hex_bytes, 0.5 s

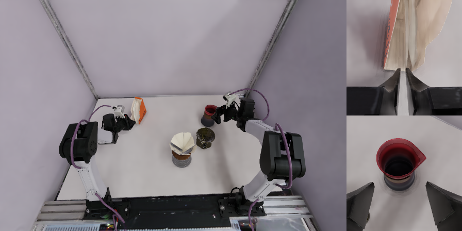R 260 670 584, -52 39 76, 83 1 56, 85. L -268 767 600, 39 34 86, 90 -32 -29, 9. Camera 808, -1 76 65, 100 1 0

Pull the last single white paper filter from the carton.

7268009B87E980880101480280080B800800800E1E
